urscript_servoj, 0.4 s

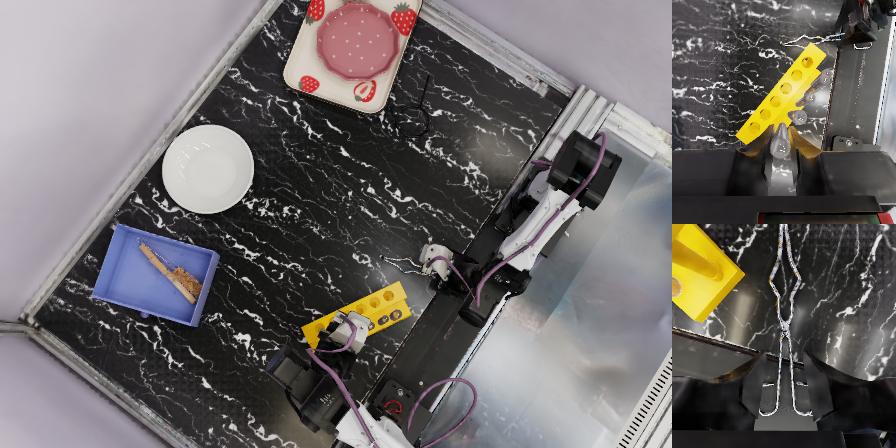R joints 92 89 41 -31 37 72, 64 -41 24, 60 18 -78, 28 -96 0, 44. L joints -4 58 54 -71 48 70, 167 194 189, 13 -76 -64, -98 -17 0, 17. Camera 162 221 1494, 11 -15 -98, -82 -58 0
servoj([1.6085, 1.5617, 0.7241, -0.5367, 0.6523, 1.2591]) # right
rq_move(124) # right
servoj([-0.0612, 1.0160, 0.9455, -1.2451, 0.8417, 1.2246]) # left
rq_move(204) # left

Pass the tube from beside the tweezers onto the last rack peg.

rq_move(122) # right
servoj([-0.0614, 0.9987, 0.8143, -1.1215, 0.8415, 1.2237]) # left
rq_move(220) # left
